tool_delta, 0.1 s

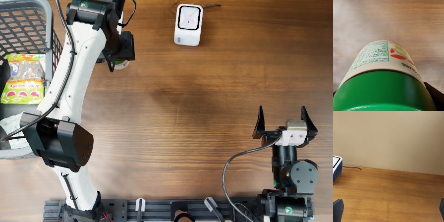R 297 704 219, 7 -1 100, 98 -17 -7, 101. L -143 700 378, -2 98 18, 100 1 4, 68. Camera 904, -1 95 30, 100 1 0

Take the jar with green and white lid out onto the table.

R500500500 L493516553499487503495
